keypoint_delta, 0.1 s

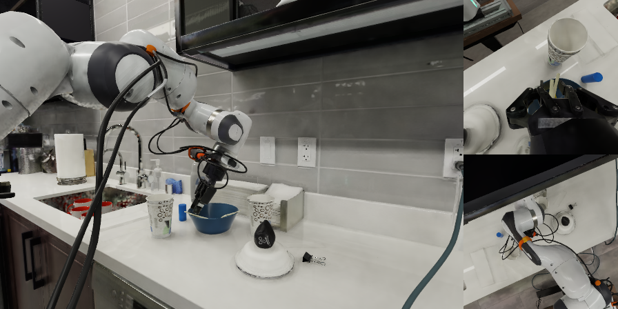R -120 255 799, -46 88 -15, -32 0 95, 45. Camera 345, 0 10 100, 100 1 0

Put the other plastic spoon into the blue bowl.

R499446496535513470511512548
